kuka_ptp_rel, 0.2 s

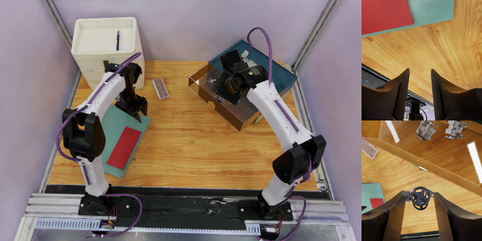R joints 26 98 103 -63 12 53, 371 -132 241, 57 4 -82, -40 -86 -32, 45. L joints -14 110 98 -78 0 -73, 336 188 131, 1 -1 -100, 86 -51 1, 32. Camera -164 1 957, 51 2 -86, 3 -100 -1

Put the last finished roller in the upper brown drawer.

R: PTP_REL {A1 -3.18, A2 2.86, A3 3.13, A4 -4.02, A5 -0.79, A6 2.26}
R: GRIP(39.7)
L: PTP_REL {A1 0.00, A2 -0.09, A3 -0.09, A4 -0.06, A5 0.00, A6 0.00}
L: GRIP(30.5)
